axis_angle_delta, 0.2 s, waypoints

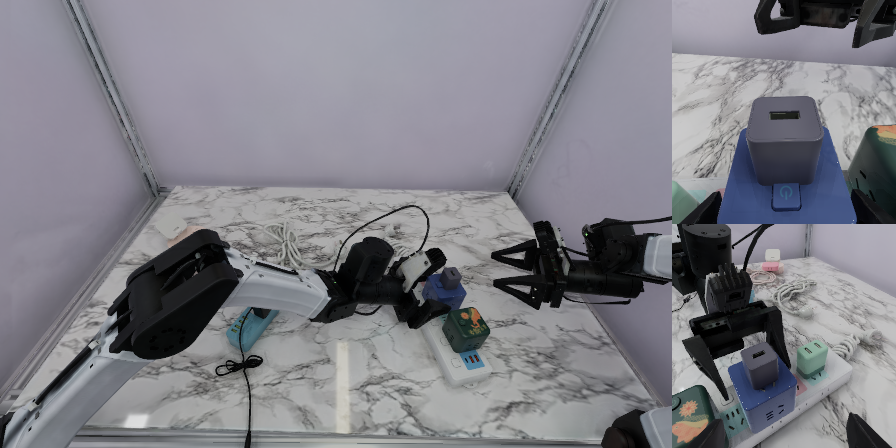R 295 -312 140, 32 92 -24, 94 -33 -1, 69. L 296 -207 69, 17 -94 -29, -98 -18 1, 76. Camera -90 1 575, 76 -1 -65, 0 -100 2

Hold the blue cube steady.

right position: 0.0 0.0 -0.2; rotation: -0.77 0.57 -0.29 0.6; gripper: 6.8
left position: 0.4 0.1 0.0; rotation: 0.37 0.04 0.93 1.3; gripper: 3.4
